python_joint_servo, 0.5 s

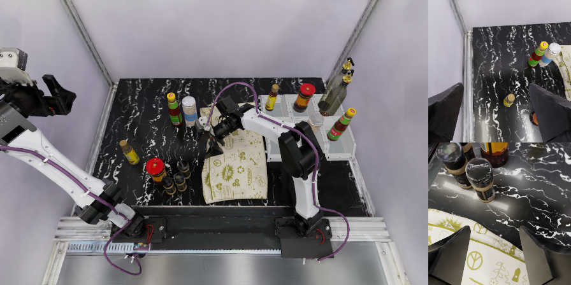R joints 37 117 90 -40 -59 -63, 278 66 120, -35 81 -48, 92 40 0, 66. L joints 55 82 127 -78 57 28, 249 439 475, 95 -9 -30, -9 -100 1, 86. Camera -189 13 951, 51 1 -86, 0 -100 -1
right.servo_j([0.647, 2.044, 1.569, -0.699, -1.028, -1.107])
right.gripper.move(0.066)
left.servo_j([0.959, 1.430, 2.220, -1.358, 0.990, 0.484])
left.gripper.move(0.086)

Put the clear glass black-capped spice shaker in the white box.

right.servo_j([0.695, 2.108, 1.690, -0.843, -1.085, -1.204])
right.gripper.move(0.065)
